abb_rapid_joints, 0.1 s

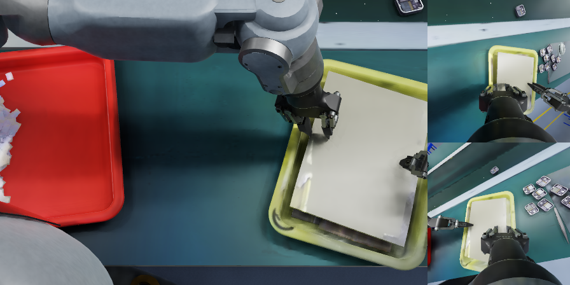R joints -104 -13 38 99 113 -30 -3, 423 -400 48, 32 29 -90, 4 -95 -30, 29. L joints -4 -91 51 -73 -152 13 -70, 425 -250 48, 2 -35 -93, 5 -93 36, 27. Camera 75 -192 841, 33 11 -94, 34 -94 1
T_ROB_R: MoveAbsJ [-104.2,-12.9,38.1,99.1,113.0,-29.8,-2.8], vmax, fine, tool0;
T_ROB_R: g_MoveTo 29.2;
T_ROB_L: MoveAbsJ [-4.3,-91.4,50.9,-73.4,-151.6,13.4,-70.3], vmax, fine, tool0;
T_ROB_L: g_MoveTo 27.3;

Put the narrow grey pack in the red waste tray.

T_ROB_R: MoveAbsJ [-94.8,-12.8,31.8,101.2,113.8,-32.1,-2.7], vmax, fine, tool0;
T_ROB_L: MoveAbsJ [-4.9,-91.8,48.4,-75.1,-152.1,13.2,-72.6], vmax, fine, tool0;
T_ROB_L: g_MoveTo 25.6;
